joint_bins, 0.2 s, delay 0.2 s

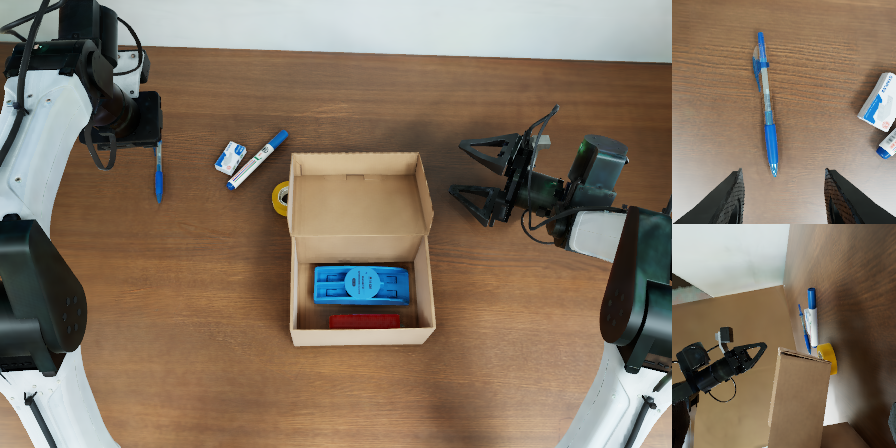R joints -13 129 67 26 -77 65, 473 -187 90, 40 91 -13, -21 -5 -98, 98. L joints 4 122 110 -60 1 0, 489 285 131, 30 0 -95, 9 -100 3, 38. Camera 58 6 811, 40 -1 -91, 3 -100 2

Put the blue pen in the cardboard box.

128 128 128 128 128 128 255 128 130 127 130 127 127 102
